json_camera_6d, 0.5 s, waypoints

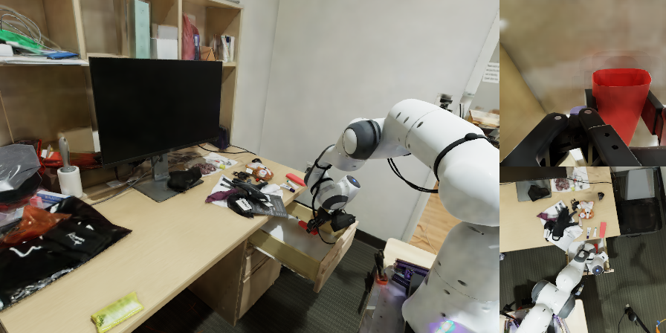R 294 297 1301, -33 71 62, -79 16 -60, 41. Camera 603, 11 -90 -42
{"arm": {"position": [0.294, 0.297, 1.301], "rotation": [0.520, 0.690, -0.504, -0.786, 0.155, -0.598], "gripper": 0.041}}

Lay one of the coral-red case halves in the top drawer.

{"arm": {"position": [0.281, 0.306, 1.319], "rotation": [0.525, 0.696, -0.489, -0.784, 0.173, -0.596], "gripper": 0.001}}
